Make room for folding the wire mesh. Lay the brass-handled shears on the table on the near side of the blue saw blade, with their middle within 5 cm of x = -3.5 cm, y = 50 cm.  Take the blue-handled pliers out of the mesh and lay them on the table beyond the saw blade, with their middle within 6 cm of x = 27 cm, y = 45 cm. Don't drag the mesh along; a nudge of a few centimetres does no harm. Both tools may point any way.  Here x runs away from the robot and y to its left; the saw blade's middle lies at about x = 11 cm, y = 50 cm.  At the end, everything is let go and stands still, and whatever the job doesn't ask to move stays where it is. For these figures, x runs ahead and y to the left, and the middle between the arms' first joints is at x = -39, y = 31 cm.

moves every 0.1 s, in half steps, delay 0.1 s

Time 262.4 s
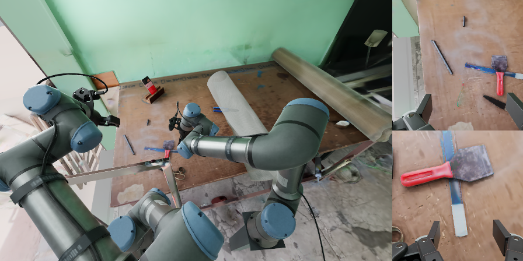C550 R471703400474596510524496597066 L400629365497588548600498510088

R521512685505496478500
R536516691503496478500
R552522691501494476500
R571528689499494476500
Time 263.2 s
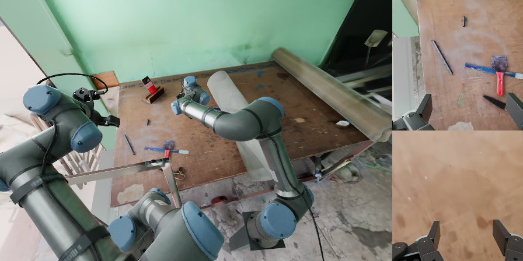C550 R490710465501599511515489598066 L400629365497588548600498510088

R621542622493494481500
R619540603492494483500
R614538584492496485500
R602534567494496487500
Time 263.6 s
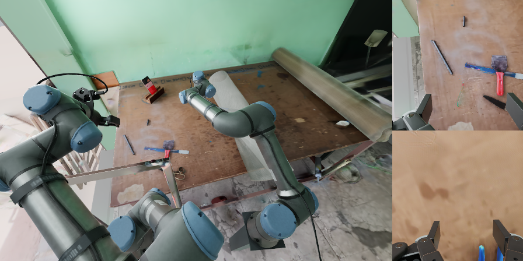C550 R511717486511599508510491599066 L400629365497588548600498510088

R586528550493496489500
R566522533495496493500
R544514520497498495500
R521508507
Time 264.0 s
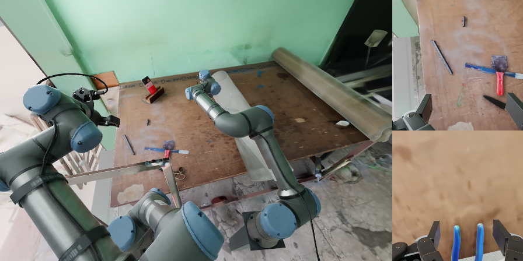C550 R525721495517598505507494600066 L400629365497588548600498510088

R508504501
R502502498
R502502498
hold
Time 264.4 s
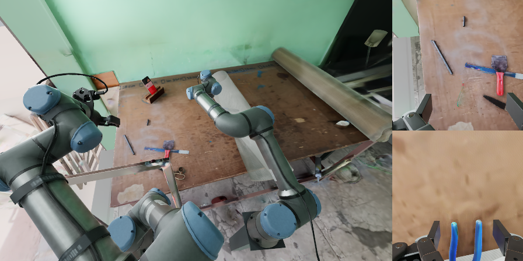C550 R526722496518598504507494600066 L400629365497588548600498510088

hold
R514504502498500500500
R524508503496500499500
R534512503494502501500
R532514502
R522510501
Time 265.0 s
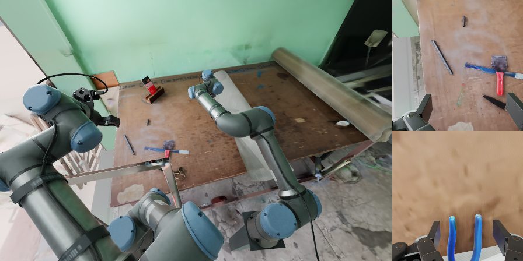C550 R530723496518598502508497600066 L400629365497588548600498510088

R518512500498500500500
R518514498
R522518499496502499500
R521518497
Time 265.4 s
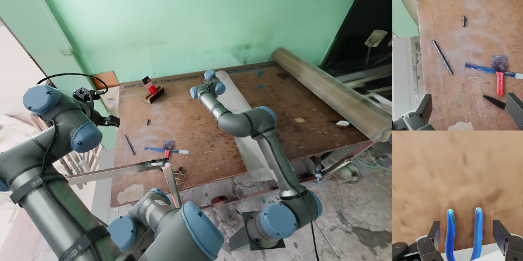C550 R534725496518598501508498600066 L400629365497588548600498510088

R516514498
R517514496498500500500
R514508500
R510504501498500502500
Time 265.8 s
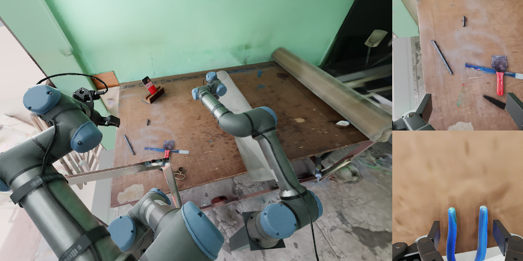C550 R537728496518598499509499600066 L400629365497588548600498510088

R510506499
R510506499
R512508498
R508500501
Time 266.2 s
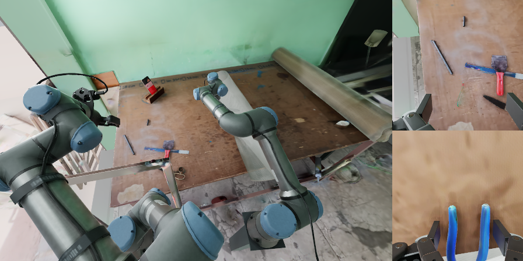C550 R539729496517598498509501600066 L400629365497588548600498510088

R504498501500502500460
R502496500500502500460
R500496500500502500460
R502500500500500500460
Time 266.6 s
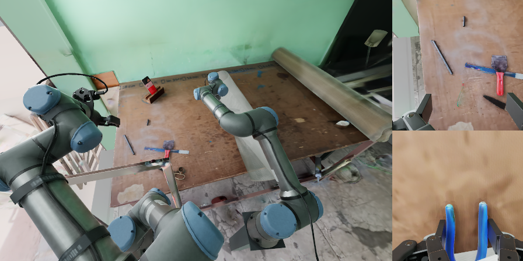C550 R539729496517598498509500600053 L400629365497588548600498510088

R500500500500500500460
R500500500500500500460
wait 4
R498496500
R496490497
R489484492
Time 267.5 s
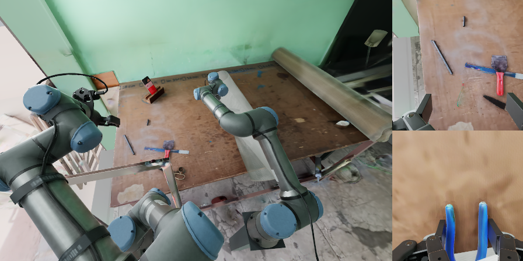C550 R539729496517598498509501600053 L400629365497588548600498510088

R479478489
R481482491
R490488497
R498494502
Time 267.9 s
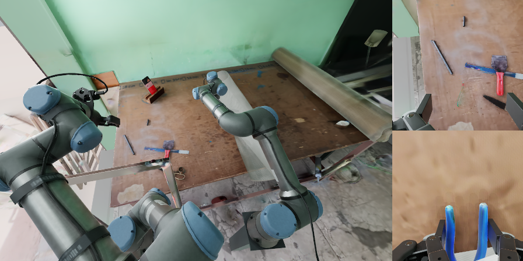C550 R537727494517598498509501600053 L400629365497588548600498510088

R498494502
R498494502
hold
hold
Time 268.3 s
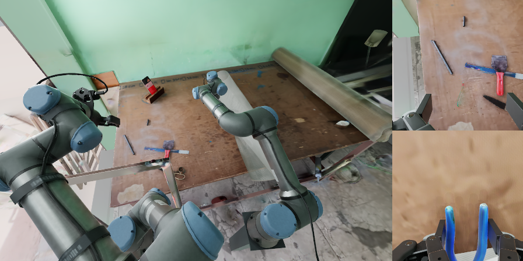C550 R537726494517598498509501600053 L400629365497588548600498510088

hold
R469498492
R389498471
R281496434502500502490
R192494389
R282496413
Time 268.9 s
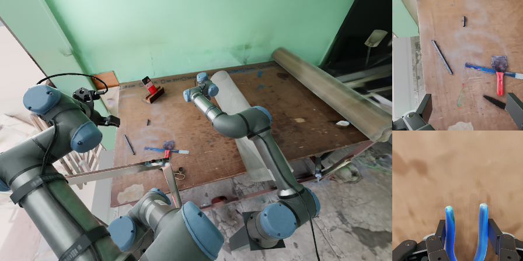C550 R512726487517599498509500600053 L400629365497588548600498510088

R269496387499500504490
R253494359
R276494368
R314494367
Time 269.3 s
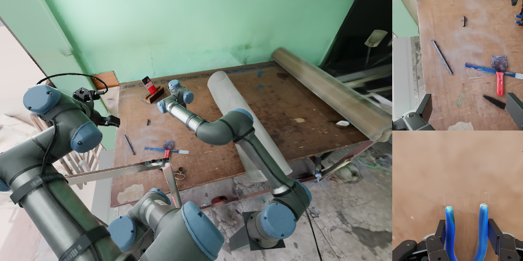C550 R467725464515599498509500600053 L400629365497588548600498510088

R347496378
R340496369
R428498438
R484498486
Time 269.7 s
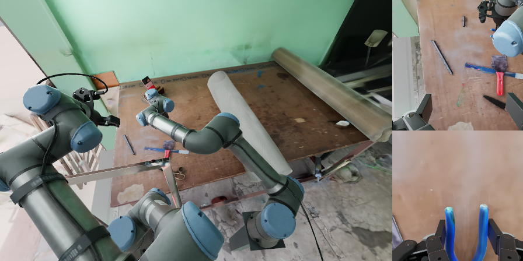C550 R440724444515599498509500600053 L400629365497588548600498510088

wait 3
R500510502
R500530502
R500540502
R504536499
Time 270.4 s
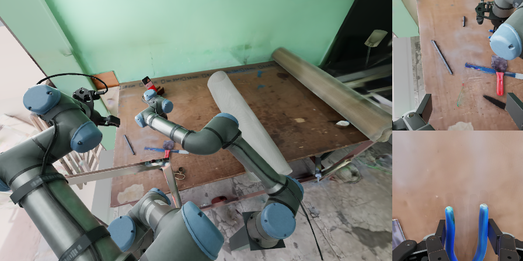C550 R439726443514599499509500600053 L400629365497588548600498510088

R504518499
R504510499
R502506500
R502506500
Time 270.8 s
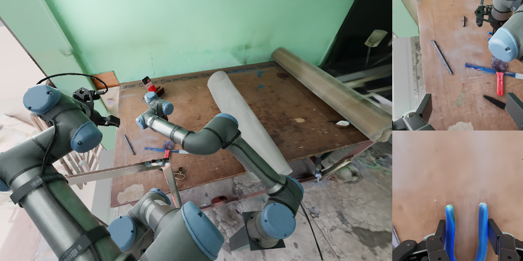C550 R439729443514599499509500600053 L400629365497588548600498510088

R500504500
R500504500
hold
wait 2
R500500500500500502536
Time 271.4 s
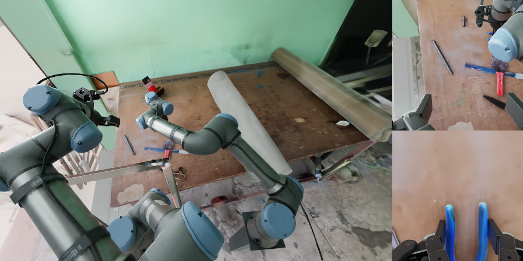C550 R439729443515599498509500600053 L400629365497588548600498510088

R500498500500500502536
R500496500500500502536
R500490500502500500529
R500470500502500500516
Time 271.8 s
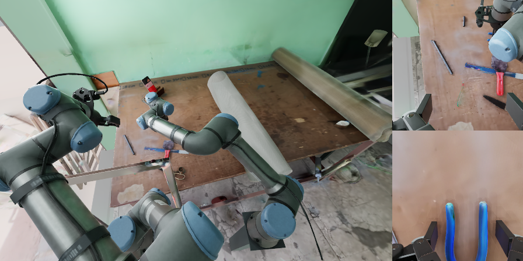C550 R439730443514599498509501600078 L400629365497588548600498510088

R498450500
R517424492
R538408487
R568406477
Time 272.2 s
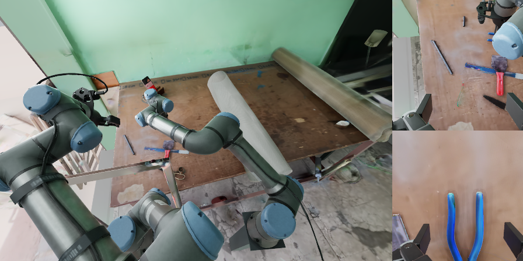C550 R441721442514599499509500600088 L400629365497588548600498510088

R582412473
R557446480
R525472491
hold
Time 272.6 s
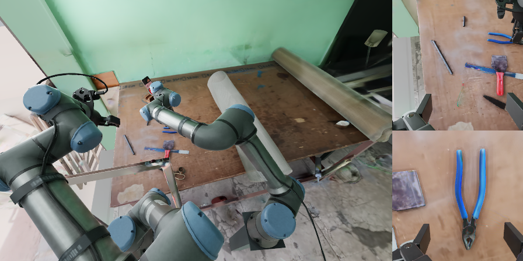C550 R453708438514599499510500600088 L400629365497588548600498510088

hold
hold
hold
hold
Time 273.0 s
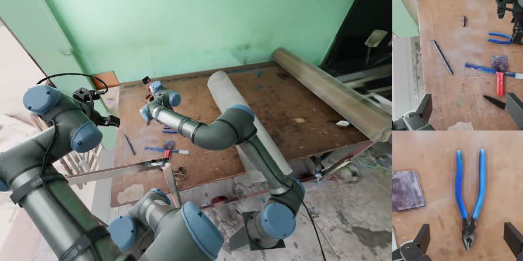C550 R453708438514599499510500600088 L400629365497588548600498510088

hold
hold
hold
hold
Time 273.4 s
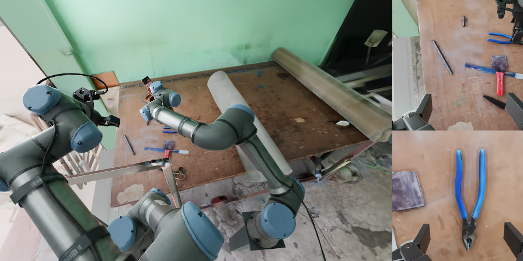C550 R453708438514599499510500600088 L400629365497588548600498510088

hold
hold
hold
hold
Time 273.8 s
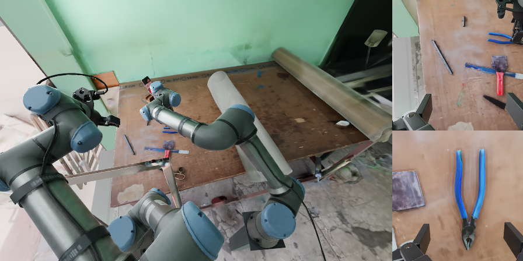C550 R453708438514599499509500600088 L400629365497588548600498510088

done
